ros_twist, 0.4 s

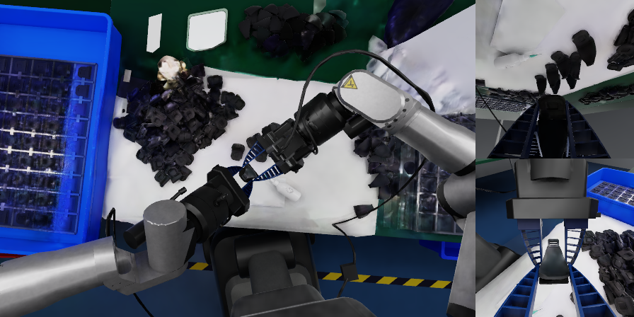R 330 -17 189, -38 79 -48, 90 44 0, 39. L 319 3 168, 26 -55 -79, 90 43 0, 36. Camera 341 15 798, 4 0 -100, -21 -98 0

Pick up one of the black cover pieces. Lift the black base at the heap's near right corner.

right_twist: {linear: {x: 0.000, y: -0.003, z: -0.009}, angular: {x: 0.00, y: 0.00, z: 0.00}}
right_gripper: {position: 0.026}
left_twist: {linear: {x: -0.001, y: 0.001, z: -0.001}, angular: {x: 0.01, y: 0.01, z: 0.00}}
left_gripper: {position: 0.024}
